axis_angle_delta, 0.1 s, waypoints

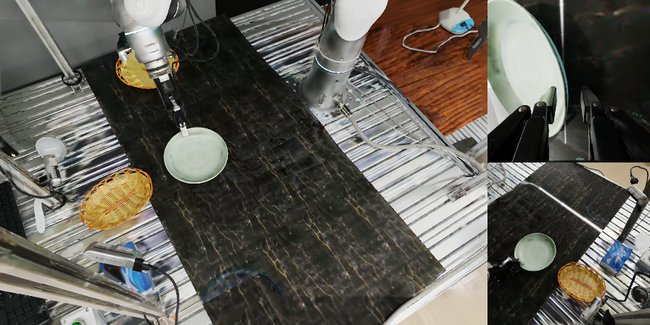R 501 -62 28, 0 60 -80, 0 -80 -60, 25. Camera 611 507 894, -24 -39 -89, -88 47 3

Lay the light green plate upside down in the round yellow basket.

position: -0.1 0.4 -0.6; rotation: 0.62 0.38 0.69 0.1; gripper: 2.5
